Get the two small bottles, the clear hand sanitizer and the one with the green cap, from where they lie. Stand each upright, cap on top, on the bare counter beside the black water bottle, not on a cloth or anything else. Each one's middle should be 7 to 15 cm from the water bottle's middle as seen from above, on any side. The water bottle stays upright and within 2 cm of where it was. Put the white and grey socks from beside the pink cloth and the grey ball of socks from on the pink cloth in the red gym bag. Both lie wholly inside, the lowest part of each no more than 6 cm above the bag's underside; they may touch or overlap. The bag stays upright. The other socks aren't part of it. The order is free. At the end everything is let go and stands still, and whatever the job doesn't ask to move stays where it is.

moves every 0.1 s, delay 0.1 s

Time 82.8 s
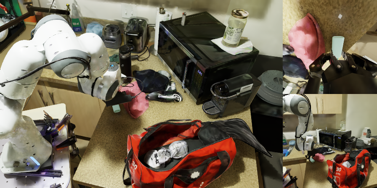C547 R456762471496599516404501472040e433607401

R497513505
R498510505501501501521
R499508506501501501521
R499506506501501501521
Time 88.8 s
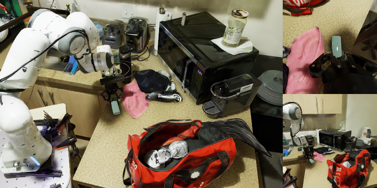C547 R456764471516583447404500472040e420614433

R497462508524501506490
R495459507528501506490
R492461510529501506490
R488465514529500506490
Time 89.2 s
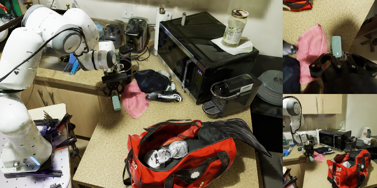C547 R458756476509594468403501474040e419606425

R485471520528500506490
R483475526528500506490
R484478530528500506490
R485479533529500506490
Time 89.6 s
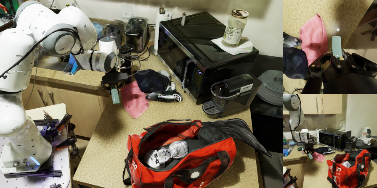C547 R455749485502600494403501476040e419600415

R487481534529501505490
R488482534529501505490
R488485534529501505490
R488489536529501506490
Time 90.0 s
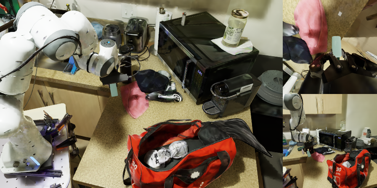C547 R452744496497598521403502477040e424601408

R489492537530501506490
R490494538530501507490
R490495540531501507490
R490495543532501507490
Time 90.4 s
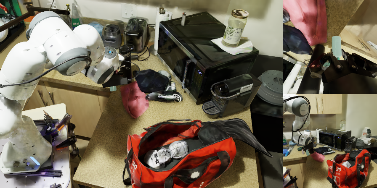C547 R450744505491589545402501479040e435610400

R490497543533501506490
R492497543532501506490
R496495535526501504490
R500497529525501504490
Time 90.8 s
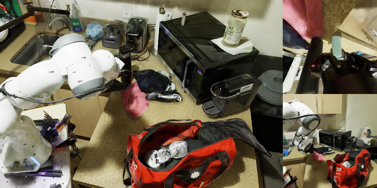C547 R447747514485575565402498480040e447627392

R502497523524502503490
R503496519523502502490
R503493516520502501490
R504491514516502500490
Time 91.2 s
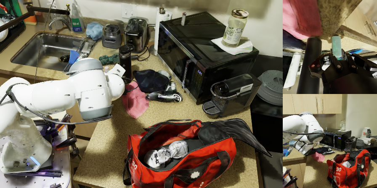C547 R446751517483563575402497480040e454644385

R504493511511501499490
R504496509508501498490
R504499507506501497490
R504502506504501497490
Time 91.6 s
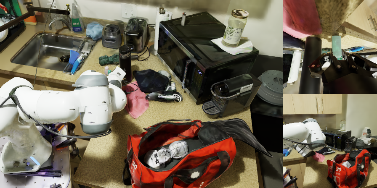C547 R446751519483558579402497481040e455653381

R504503504504500497490
R505503503503500497490
R505502502503500497490
R505502502502500497490
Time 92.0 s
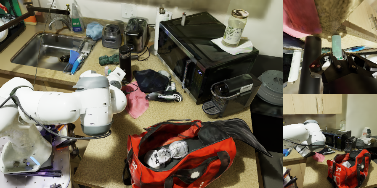C547 R446751520483557580402497481040e455655381

R505502501502500497490
R505502501502500497490
R505502500502500497490
R505502500502500497490
R505502500502500497490
R504502500502500497490
R502501500502500497490
R502501500502500497529
R502501500502500497529
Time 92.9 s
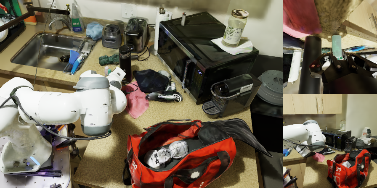C547 R446751520483557580402497481040e455655381

R502501500502500497529
R502497502503500497521
R503492504503500497511
R503491503503500497500
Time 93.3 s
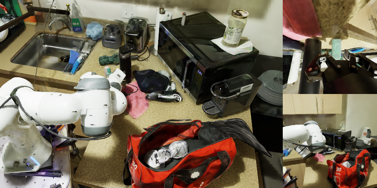C547 R446753519483557580402498481069e455656381

R502492502
R501494501
R500496500
R499497500
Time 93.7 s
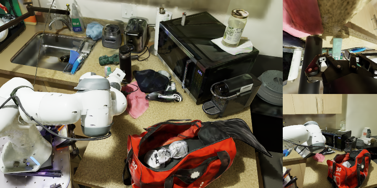C547 R447752520484556581402501481069e455657380

R499497500
R499497499
R499498499
R500494493
R501490487
R501475470
R500462453
R488454440
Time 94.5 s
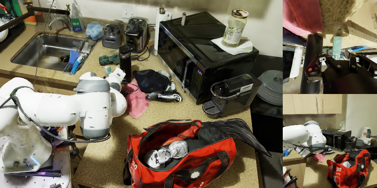C547 R448747517485554583402501482069e454654375

R475452433497499501500
R461454431495498502500
R454456432494498501500
R463471450494498501500
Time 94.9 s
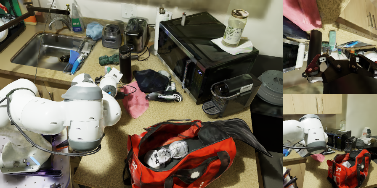C547 R442731501485552584402501482069e450644359

R475486466494499500500
R487497481495499500500
R494501491496500500500
R498501496497500500500
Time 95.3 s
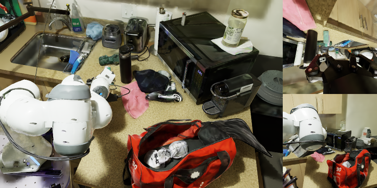C547 R436728493484554583402501481069e445635352

R500501496
R500501497
R500501498
hold
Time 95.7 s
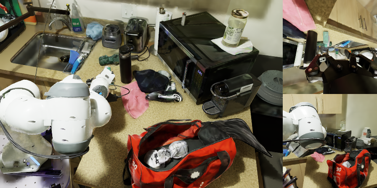C547 R436728492485555582402500481069e445634353

hold
hold
hold
hold
